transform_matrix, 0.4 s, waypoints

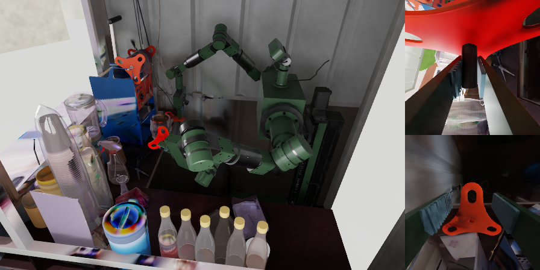R 524 -320 59, 0 0 -100, 2 100 0, 61. L 488 214 202, 83 -53 -20, -31 -14 -94, 17. Camera 185 1125 905, 11 -82 -56, -99 -14 0
right matrix: -1.000 0.024 0.001 0.524 0.024 1.000 -0.001 -0.320 -0.001 -0.001 -1.000 0.059; gripper: 0.061
left matrix: -0.467 -0.311 0.828 0.488 -0.839 -0.139 -0.526 0.214 0.278 -0.940 -0.196 0.202; gripper: 0.017

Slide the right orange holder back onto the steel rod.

right matrix: -1.000 0.022 0.002 0.520 0.022 1.000 -0.002 -0.319 -0.003 -0.002 -1.000 0.020; gripper: 0.060
left matrix: -0.468 -0.310 0.828 0.488 -0.839 -0.138 -0.526 0.213 0.277 -0.941 -0.196 0.202; gripper: 0.000
